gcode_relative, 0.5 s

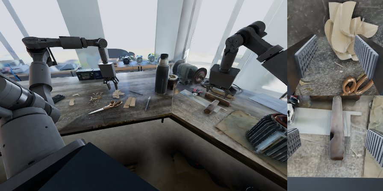R 669 -119 137, 47 -18 -86, -36 -93 0, 81. L 522 566 57, 3 -8 -100, 34 -94 8, 50. Base. Head 29 36. Camera 48 27 460, 72 39 -58, 48 -88 0

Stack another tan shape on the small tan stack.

T2 G91 G1 X6.5 Y-11.9 Z-2.6 A-0.3 B0.1 C-1.6 S50.3
